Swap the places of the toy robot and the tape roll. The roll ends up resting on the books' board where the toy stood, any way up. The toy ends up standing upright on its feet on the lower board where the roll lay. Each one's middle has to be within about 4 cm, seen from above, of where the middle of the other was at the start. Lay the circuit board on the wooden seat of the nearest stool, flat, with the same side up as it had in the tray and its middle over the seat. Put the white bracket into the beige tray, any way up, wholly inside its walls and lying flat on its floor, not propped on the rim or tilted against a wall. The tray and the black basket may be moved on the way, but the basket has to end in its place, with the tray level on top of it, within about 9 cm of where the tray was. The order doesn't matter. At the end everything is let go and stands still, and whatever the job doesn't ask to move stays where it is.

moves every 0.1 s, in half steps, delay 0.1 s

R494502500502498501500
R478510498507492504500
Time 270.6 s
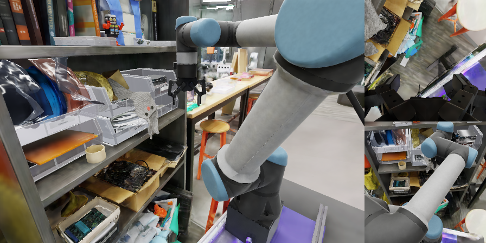C521 R505553431501600499599499511085

R454522495515482506500
R424534489522470510500
R398544477531460515500
R376550461536450521500
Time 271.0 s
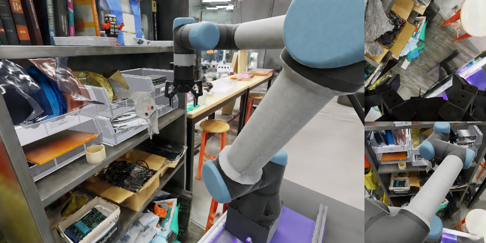C521 R499555430498600506598501519085

R364552443538446525500
R361550425540442528500
R369544411537444529500
R384538405534448528500
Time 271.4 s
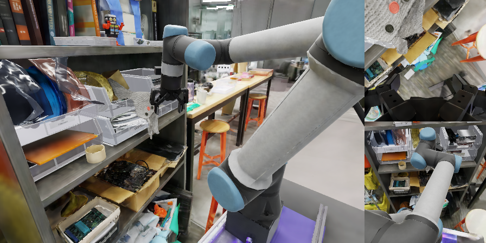C521 R482560424484597520591506541085

R405530409528456525500
R431522426520466518500
R458516449513478512500
R478512469507486506500
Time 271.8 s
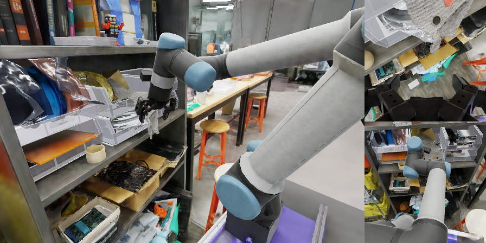C521 R471563414470592527582509557085

R490510483503492503500
R496508491
R500508494
R501508496
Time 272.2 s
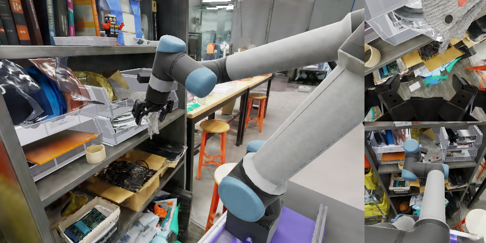C521 R469563412468591528580510560085

R501506496
R501504498
hold
hold
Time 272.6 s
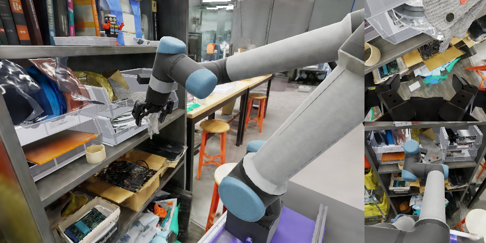C521 R470564412468591528579509560085

hold
R494502498
R480504496506494502500
R459510492511486505500
R431516487518478509500
R409524476523470515500
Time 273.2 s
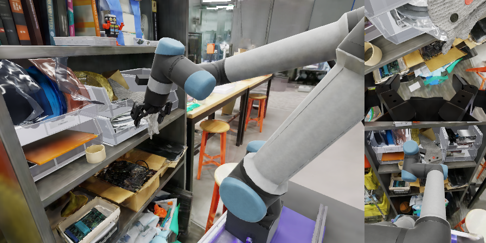C521 R466565411466590529577509563085

R393528461528464518500
R383532444531460521500
R381534429533456524500
R389534416533456524500
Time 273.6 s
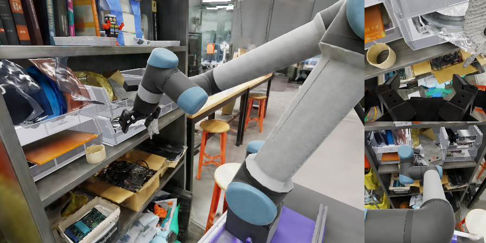C521 R453569406455583532566506575085

R401532409531458523500
R418528408527464522500
R436522417523470521500
R456516436517478515500
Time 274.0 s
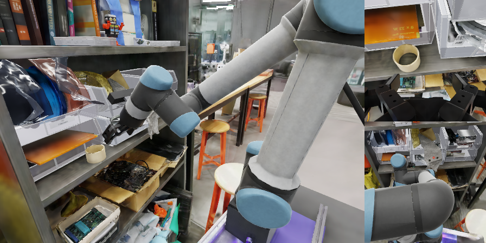C521 R441572396442574533551502586085

R473510457511486512500
R486506477507492506500
R493502490503496503500
R497500497
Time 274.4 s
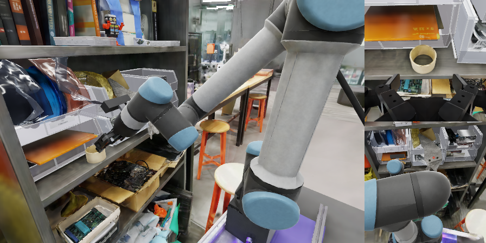C521 R438574390436570532546501589085

hold
hold
hold
R491506504501500502495
R481512509501500502495
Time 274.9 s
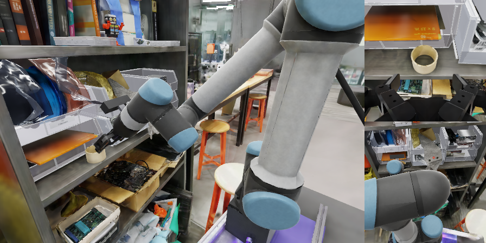C521 R438574390436570532546500589085

R472518511503500505495
R467522515
R462522516503500505500
R467520515
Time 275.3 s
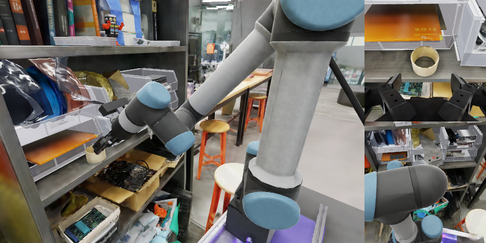C521 R435576391435568533545500589080

R464520517503500505500
R464520517503500505500
R462520518503502505500
R459522520502502507500
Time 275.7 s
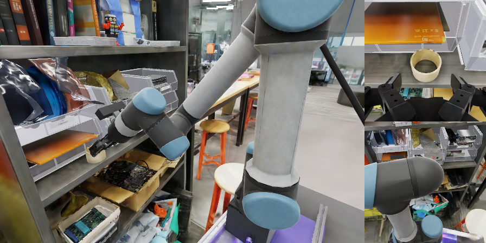C521 R431579393434567533545500589080

R459522520502502507500
R463520519503500505500
R465520519
R465520519
